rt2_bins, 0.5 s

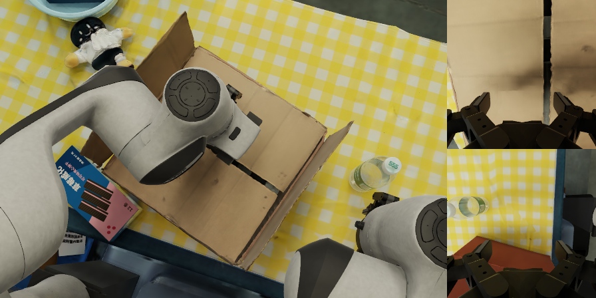R 337 -250 309, 0 -2 -100, -100 -1 0, 85. L 458 53 212, 15 -2 -99, -94 29 -15, 85. Camera 248 -42 1102, 19 7 -98, 35 -94 0

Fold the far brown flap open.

0 128 128 128 128 128 128 0 128 128 129 127 127 128 0
